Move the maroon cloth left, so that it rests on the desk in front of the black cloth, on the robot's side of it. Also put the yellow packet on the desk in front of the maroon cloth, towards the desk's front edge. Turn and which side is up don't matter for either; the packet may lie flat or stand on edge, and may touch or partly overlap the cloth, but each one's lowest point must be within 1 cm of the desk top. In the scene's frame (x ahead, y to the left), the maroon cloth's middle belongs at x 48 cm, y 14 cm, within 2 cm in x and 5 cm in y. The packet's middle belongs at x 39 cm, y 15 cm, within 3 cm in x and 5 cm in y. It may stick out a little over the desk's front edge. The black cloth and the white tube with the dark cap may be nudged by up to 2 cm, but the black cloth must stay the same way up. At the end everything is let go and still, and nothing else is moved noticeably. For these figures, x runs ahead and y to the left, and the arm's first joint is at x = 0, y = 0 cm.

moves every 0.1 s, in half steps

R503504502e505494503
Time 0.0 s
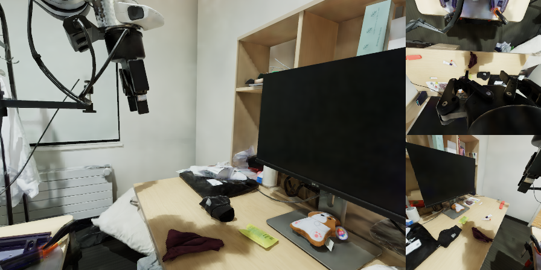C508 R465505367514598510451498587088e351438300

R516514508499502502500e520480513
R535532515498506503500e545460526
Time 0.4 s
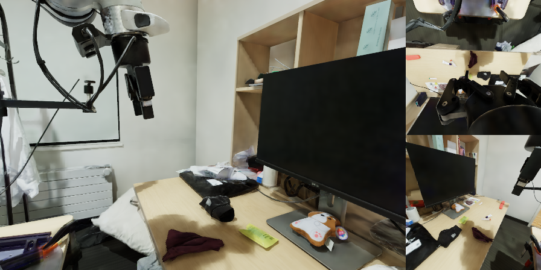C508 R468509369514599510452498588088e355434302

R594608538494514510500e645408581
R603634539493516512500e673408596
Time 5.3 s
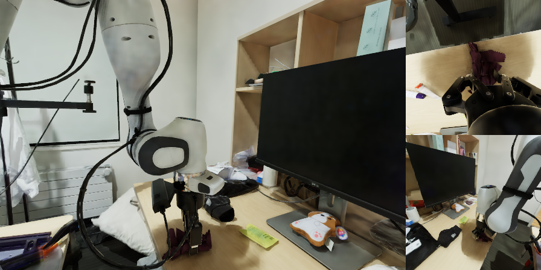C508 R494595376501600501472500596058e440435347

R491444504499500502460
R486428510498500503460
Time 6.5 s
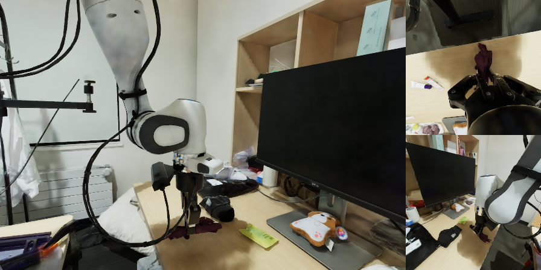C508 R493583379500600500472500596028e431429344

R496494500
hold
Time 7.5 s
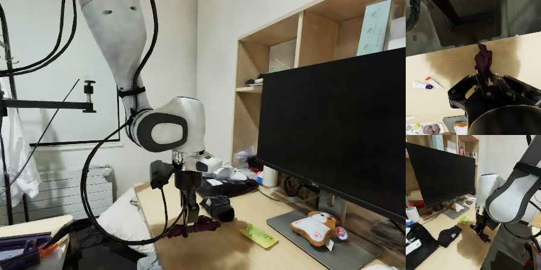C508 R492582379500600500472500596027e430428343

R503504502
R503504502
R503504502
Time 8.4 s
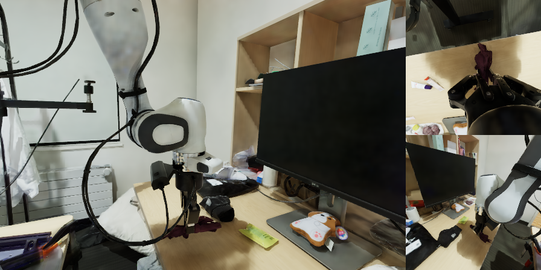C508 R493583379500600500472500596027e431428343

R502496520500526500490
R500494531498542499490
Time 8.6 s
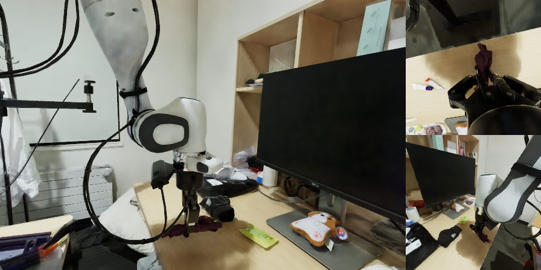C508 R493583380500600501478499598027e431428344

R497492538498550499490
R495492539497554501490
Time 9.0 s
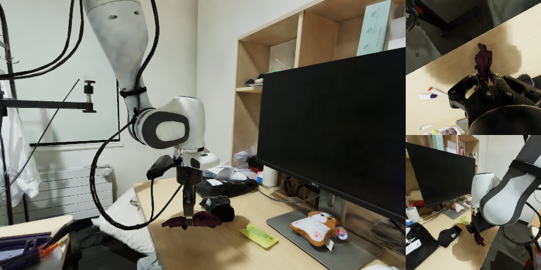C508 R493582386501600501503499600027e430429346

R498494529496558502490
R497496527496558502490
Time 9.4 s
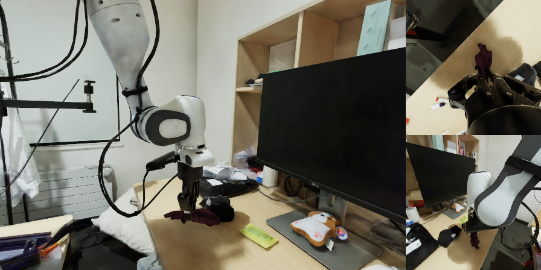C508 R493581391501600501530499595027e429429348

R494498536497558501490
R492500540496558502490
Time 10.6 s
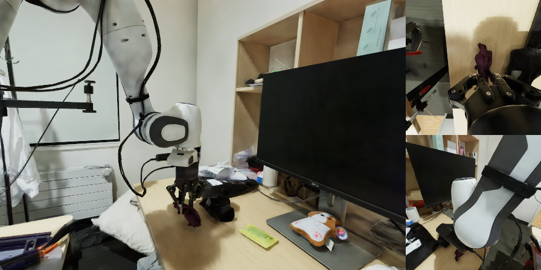C508 R488586407499600501587500549027e430434360

R500550519497512498490
R503542514498508496490
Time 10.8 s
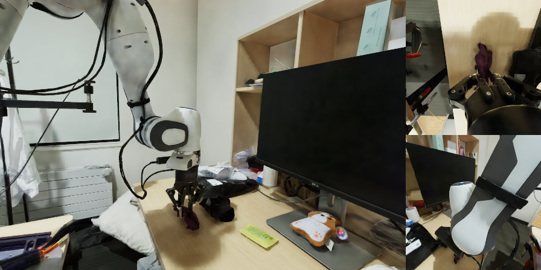C508 R488590408499600500588501547027e431436362

R505534510499506497490
R505520508
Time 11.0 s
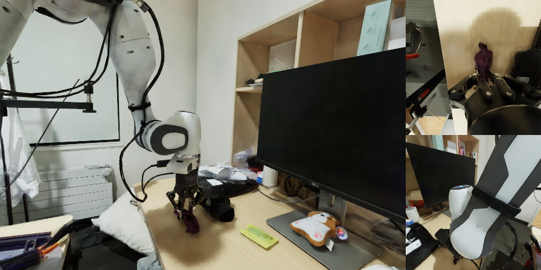C508 R488592408499600500589501546027e432438364

R505510508
R502510504499504497540
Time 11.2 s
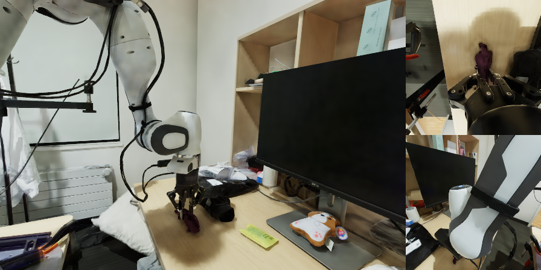C508 R489592409499600500589501546027e432438364

R501510503499504497540
R501510503499504497540
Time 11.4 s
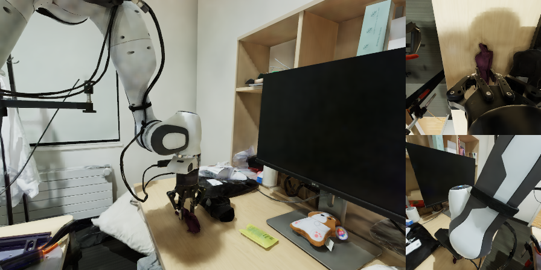C508 R489592409499600500589501546039e432438364

R501510503499504497540
R501506503499504497540
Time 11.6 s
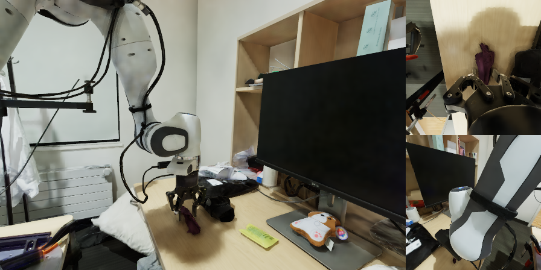C508 R489594409500600500589500545057e433439365

R501500503498502499535
R502496501500500500526
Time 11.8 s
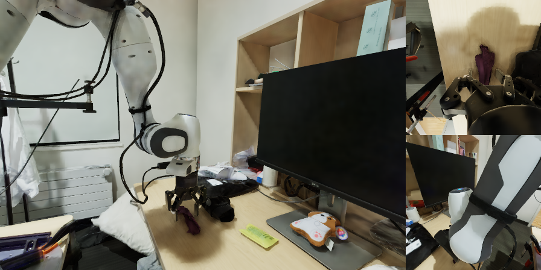C508 R488594409500600500589500545075e433439365

R503492499500500500517
R502494497500500500508
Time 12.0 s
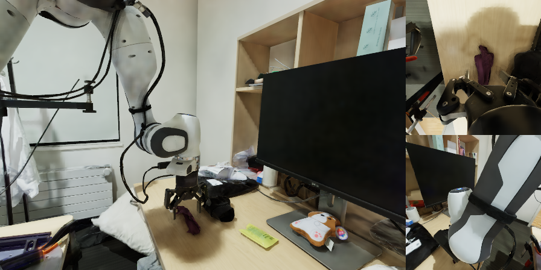C508 R489594410500600500589500545088e433439365

R500494496
R498496496
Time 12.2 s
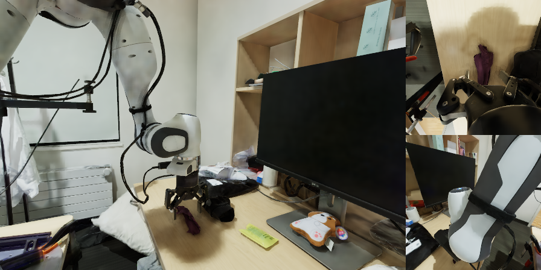C508 R489594409500600500590500544088e433439365

R498496496
R497496498
R497496498
R497496498
R497496498
R497478498
R497458498
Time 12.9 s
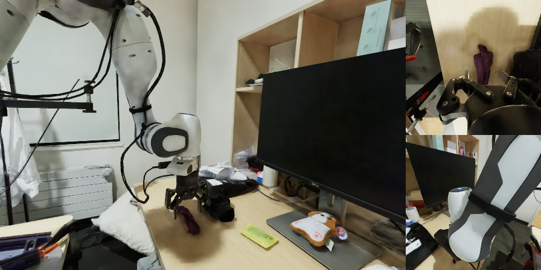C508 R489593409500600500590500544088e433439365

R495438497
R493422496
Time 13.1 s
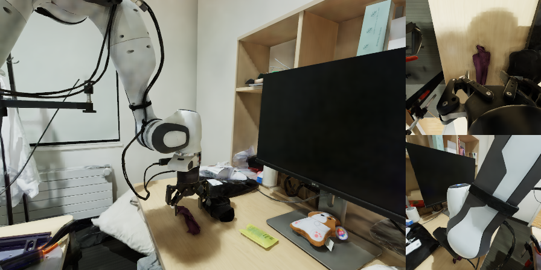C508 R490589410500600501590499544088e431437363

R491414492
R490414489
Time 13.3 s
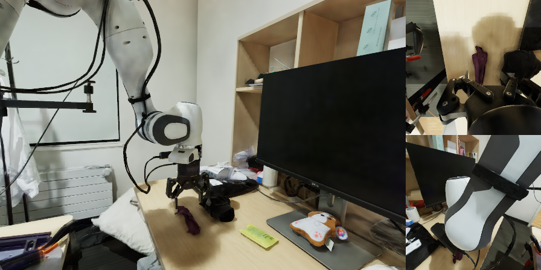C508 R490583411500600501589500545088e428434360

R490424486
R490436486
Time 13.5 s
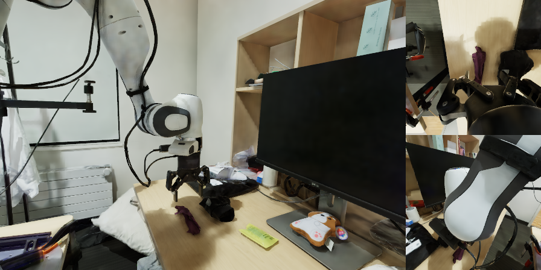C508 R490578411500600501589500545088e426431357

R490460486
R490478486
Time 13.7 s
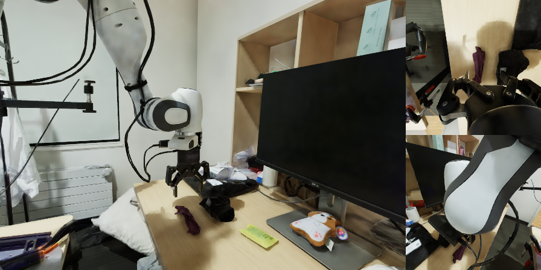C508 R490574411500600502589499545088e424430355

R491494487
R493500489
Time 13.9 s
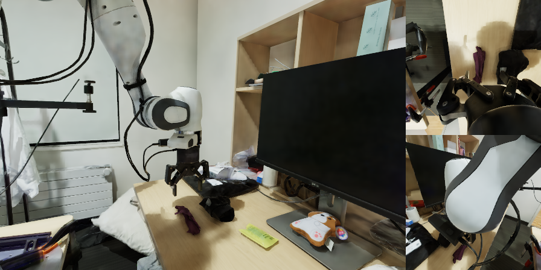C508 R489574410500600502589500545088e424429355

R495500490
R496500491
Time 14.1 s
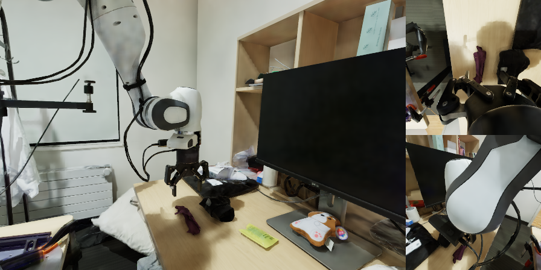C508 R489574410500600501589500545088e424429355

R498498492
R499498494
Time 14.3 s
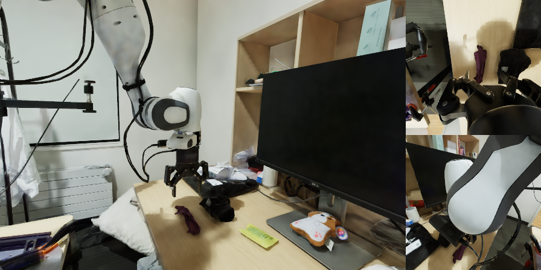C508 R489574409500600500589500545088e424429354

R499496497
hold
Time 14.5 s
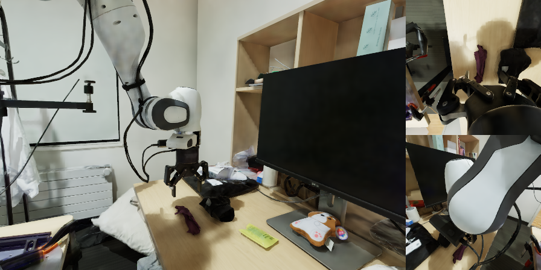C508 R489574409500600500589500545088e424429354

hold
hold
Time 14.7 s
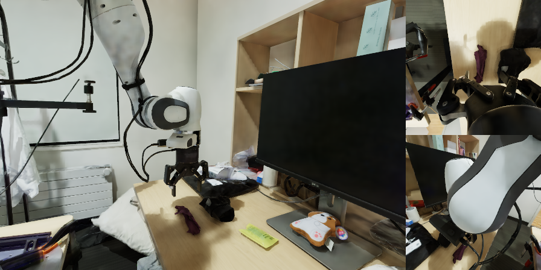C508 R489574409500600500589500545088e423429354

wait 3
R515502498e508504505
R556504493498494499500e527516510
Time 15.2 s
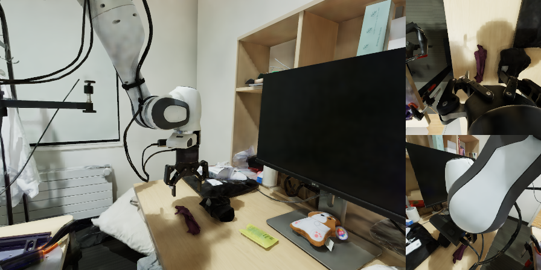C508 R489573409500600500589500545088e424429354

R616508480498486499500e557530514
R678516465498478499500e594552516
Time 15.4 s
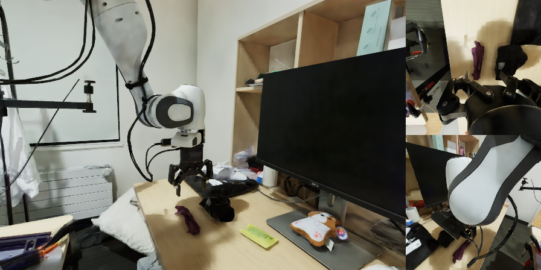C508 R496572406501600500588499547088e426430353

R725528445497474501500e626572513
R743544428498472503500e648590505
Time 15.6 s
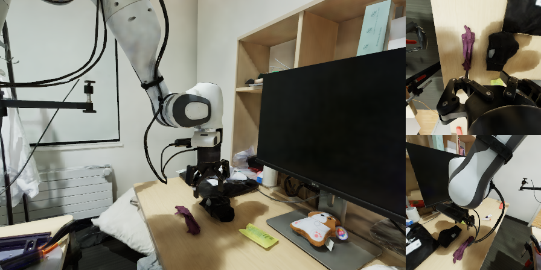C508 R511571400502600499586499552088e432432353

R732556419500472504500e651598495
R698560428501474506500e638596487
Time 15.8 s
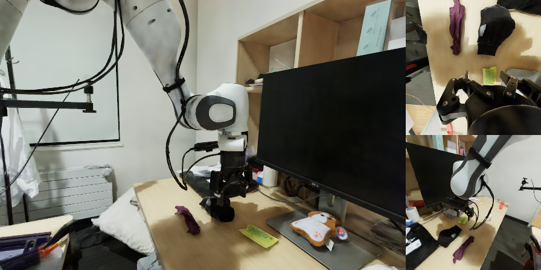C508 R528573392502600498583499556088e441437352

R642556454504480505500e607582487
R585544489504486505500e573560493
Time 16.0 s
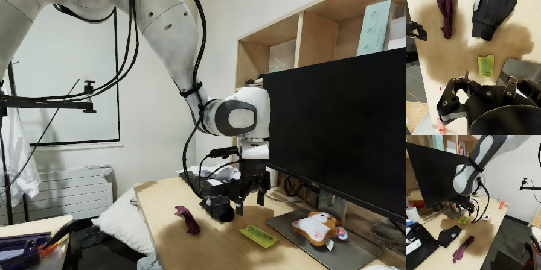C508 R538575385502600498581500559088e448442350

R543534515504490505500
R518524528504492505500
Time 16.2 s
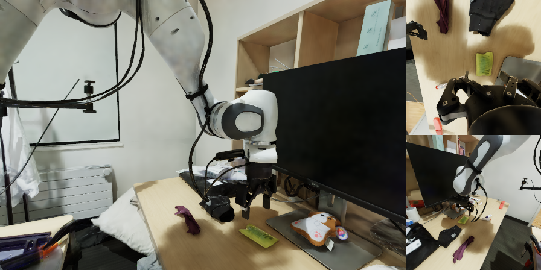C508 R541577385501600498580500560088e450444350

R510520525503492502500
R510518518503494502500
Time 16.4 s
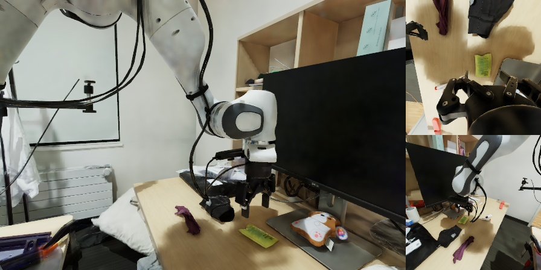C508 R541577387501600499580500561088e450444350

R511520512503494502500
R511518509
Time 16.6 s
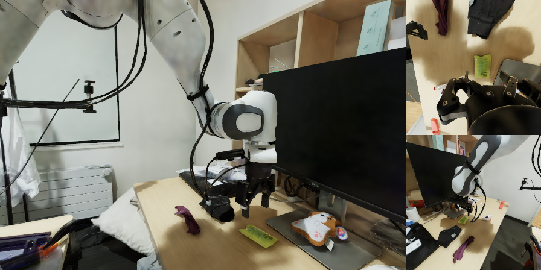C508 R541577387501600499579500562088e451445350

R508516505
R505510503
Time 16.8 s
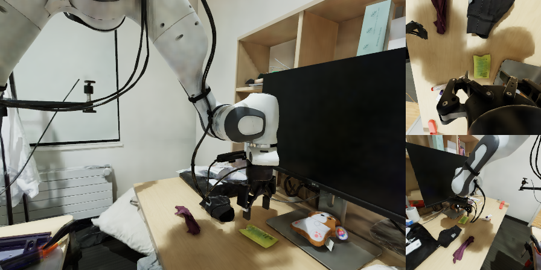C508 R542579388500600499578500562088e452446350

R502502504
R500498504
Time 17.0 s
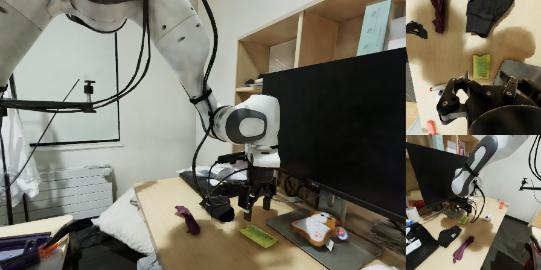C508 R542580388500600500578500563088e453447350

R498494503
R497496501
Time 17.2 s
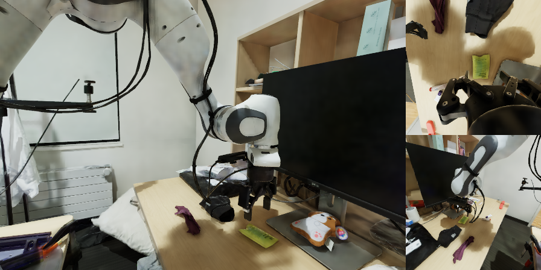C508 R543579388500600500578500563088e453447350

R496496500
R496496500
R496496500
R496496500
R496496500
R496496500
R496496500
R497496498
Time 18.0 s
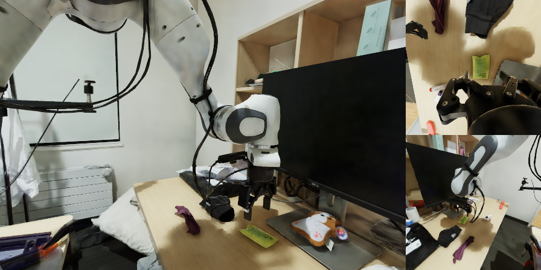C508 R543579388500600500578500563088e453447350

R497496498
R497498498
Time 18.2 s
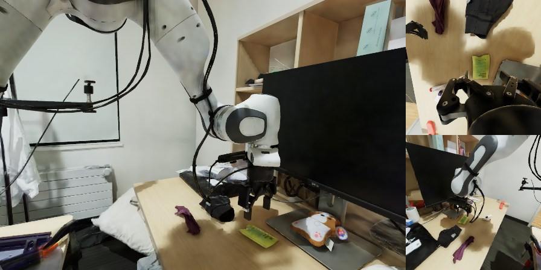C508 R543579388500600500578500562088e453446350

R497498498
R497500498
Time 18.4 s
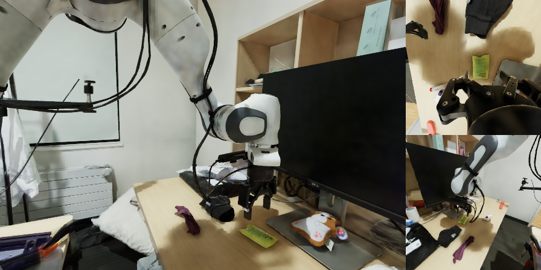C508 R542579388500600500578500562088e453446350

R497500498
R497500498
hold
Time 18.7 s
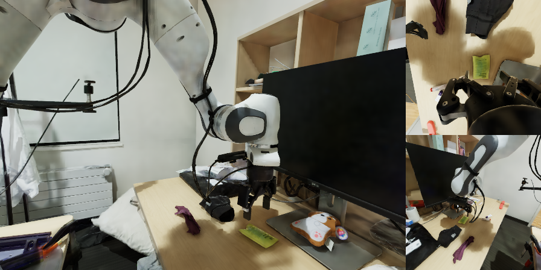C508 R542579388500600500578500562088e453446350

hold
hold
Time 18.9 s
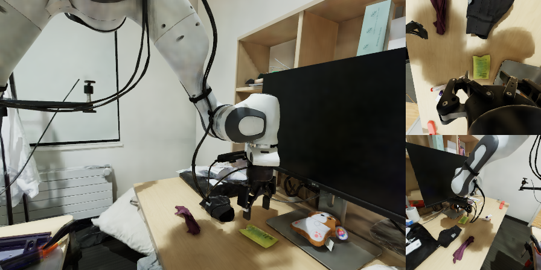C508 R542579388500600500578500562088e453446350

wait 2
R497518505
R491538511500496500500
R490556513
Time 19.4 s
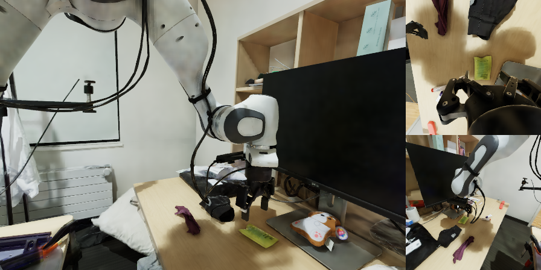C508 R540580388499600500578501563088e453446350

R495570516
R503576514
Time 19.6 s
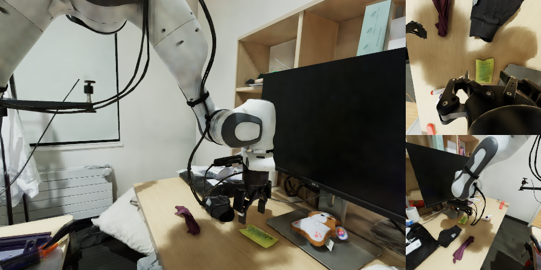C508 R538584389498600499577502564088e453447351

R510578511
R515568510
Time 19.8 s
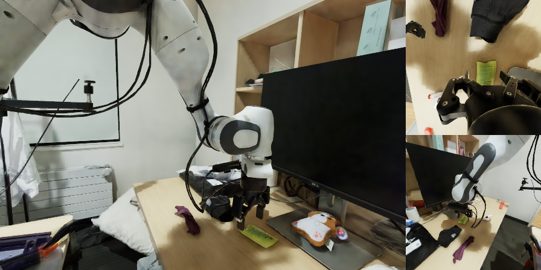C508 R538588389498600499577502564088e455449352

R517560511
R519546512
